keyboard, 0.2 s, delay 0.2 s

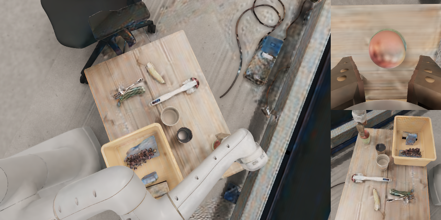R 266 946 -52, -1 100 -1, 37 0 -93, 100. Camera 1085, 1 99 12, 100 -1 0

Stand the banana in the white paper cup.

> a36 f4 w43 k2 e9 l2 x34
